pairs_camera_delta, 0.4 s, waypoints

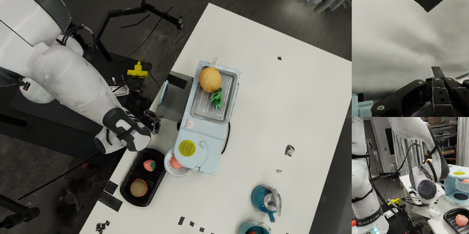R -75 3 949, 58 -29 76, -41 -91 -4, 0. Camera 947, 0 -23 -97

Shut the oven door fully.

position x=-1 y=+3 z=-2 rotation rx=-0.4 ry=-0.2 rz=+0.6 grip=+1
